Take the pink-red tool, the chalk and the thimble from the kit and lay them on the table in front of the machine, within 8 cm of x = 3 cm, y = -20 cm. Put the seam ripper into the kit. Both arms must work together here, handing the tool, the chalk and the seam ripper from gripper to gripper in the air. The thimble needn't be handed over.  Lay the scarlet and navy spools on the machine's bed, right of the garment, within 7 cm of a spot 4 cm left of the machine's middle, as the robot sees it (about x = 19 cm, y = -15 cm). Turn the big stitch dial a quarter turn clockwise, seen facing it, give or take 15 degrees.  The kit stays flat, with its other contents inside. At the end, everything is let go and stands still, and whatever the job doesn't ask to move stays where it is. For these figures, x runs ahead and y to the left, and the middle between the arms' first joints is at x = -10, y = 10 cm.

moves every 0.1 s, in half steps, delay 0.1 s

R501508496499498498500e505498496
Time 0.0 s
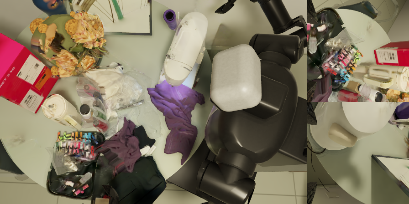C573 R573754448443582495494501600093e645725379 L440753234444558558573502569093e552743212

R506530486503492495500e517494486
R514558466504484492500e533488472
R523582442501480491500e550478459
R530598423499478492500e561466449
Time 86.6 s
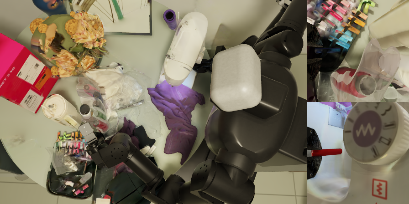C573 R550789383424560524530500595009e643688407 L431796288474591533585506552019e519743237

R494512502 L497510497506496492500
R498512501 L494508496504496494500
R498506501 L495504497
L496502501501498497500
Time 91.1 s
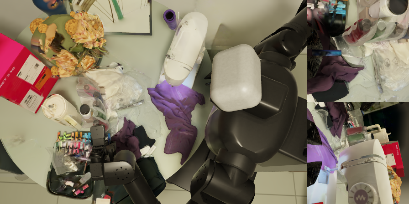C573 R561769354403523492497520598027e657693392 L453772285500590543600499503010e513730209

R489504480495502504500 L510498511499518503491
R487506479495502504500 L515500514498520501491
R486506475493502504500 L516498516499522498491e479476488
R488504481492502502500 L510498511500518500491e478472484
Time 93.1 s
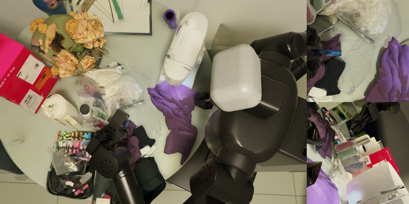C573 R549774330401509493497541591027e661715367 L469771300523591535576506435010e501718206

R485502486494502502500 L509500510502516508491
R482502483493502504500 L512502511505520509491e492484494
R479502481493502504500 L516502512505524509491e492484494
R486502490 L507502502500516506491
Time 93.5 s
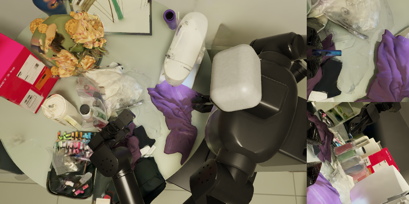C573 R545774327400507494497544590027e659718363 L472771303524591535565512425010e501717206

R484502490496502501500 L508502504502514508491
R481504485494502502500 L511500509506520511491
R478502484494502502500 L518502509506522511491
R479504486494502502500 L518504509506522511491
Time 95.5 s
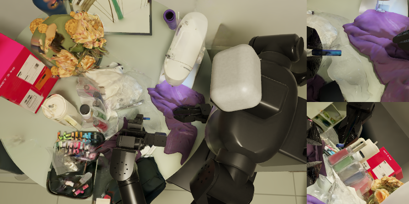C573 R524776316400502496498558582027e649732349 L488772312511583554486555418009e504712197

R480500496496502501500 L515506501509516514491
R482500497 L513504502508514512491
R482502497496500499500 L513504502510516511491
R480500498 L511504503510516511491
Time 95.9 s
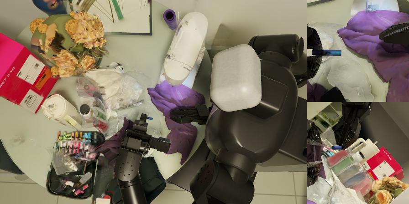C573 R520777315400501497498560580027e647734347 L492772314511580559471559425009e505711195

R484498497 L508504499505510509491
R487498498498502501500 L508502499505510509491
R487500498 L509502501507512510491
R487502498496502501500 L506502500507510508491
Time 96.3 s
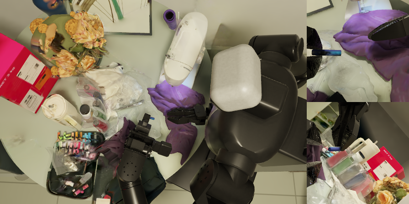C573 R517776314400501497498561579027e645735346 L494773314510577563460561431009e506710194

R489500499 L506502500504508507491
R491500499 L506502500504508507491
R492500501 L504502501504506507491
R492502501 L504504499504506505491
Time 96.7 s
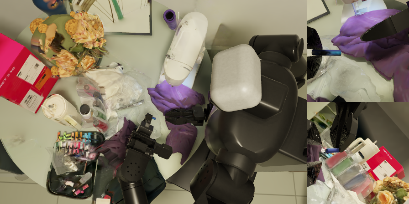C573 R515776314400500498498562579027e643736346 L495773315510575565454561436009e506710194

R492502501497500499500 L504502501504506505491
R494500500e489506512 L502502499502506506491
R494498500e489508512 L502502499502506506491
R493498498 L502502499504506505491
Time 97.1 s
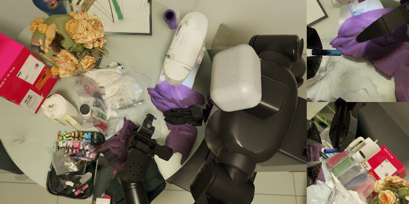C573 R513776313400501497498563578027e642737346 L496773315511574566449561440009e506710193

R494500500 L504500501504506505491
R494500500498502501500 L504502499504506505491
R494500500 L504502501504506505491
R494500500 L502504499502504506491
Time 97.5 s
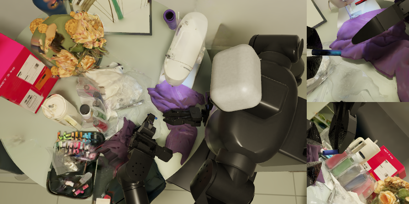C573 R512776313400501498499563578027e641738346 L497773316511572568444562445009e507709193

R494500502e489506512 L502502499
R494502500e489506512 L502500499503504503491
R494500500498500501500 L502502499504506505491
R496500501 L502504499501504504491e506506500
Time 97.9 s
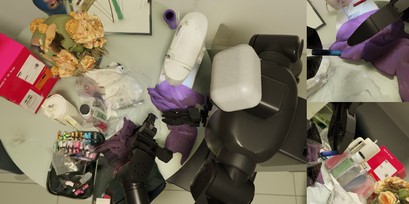C573 R511777313400501498499564577027e639739347 L498773316512571570440561448009e507710193

L502502499
hold
L497502499
L497502499
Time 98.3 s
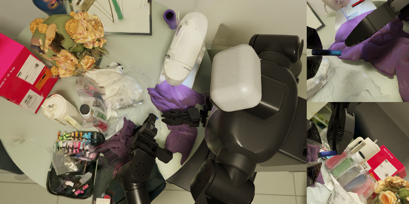C573 R511777313400501498499564577027e639739347 L499774316512571570440561448009e508710193

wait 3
R494500500
R487500500
R485502500
R485502500
R488502502
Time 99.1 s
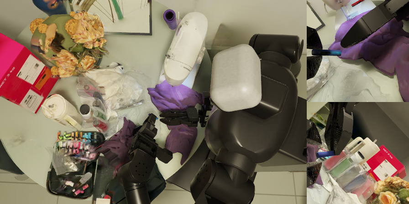C573 R508776313400500498499564577027e637740347 L499774316512571570440561448009e508710193

R488502502
R490502503e487508513
R490502503e486508515
R494502500
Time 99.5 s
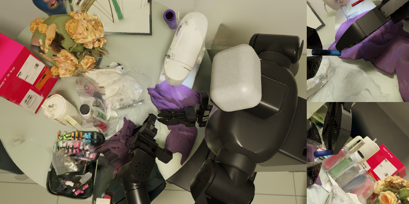C573 R506776313400500499499564577027e636741347 L499774316512571570440561448009e508710193

R494502500
R494504500
R494504500
R494502500
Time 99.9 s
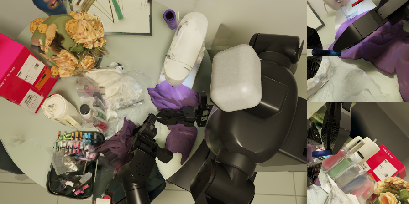C573 R505776313400500498499564577027e634741348 L499774316512571570440561448009e508710193

R494502500
R492502501
R492502501e487506513
R492502501e488506514
